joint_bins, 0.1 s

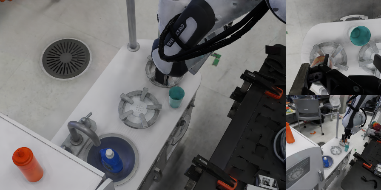R joints -5 59 -5 -105 9 162 -17, 562 -115 117, -4 0 -100, 1 100 0, 88. Camera 298 439 1103, 26 -39 -88, -83 -56 0

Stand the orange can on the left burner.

126 131 128 135 128 124 126 255
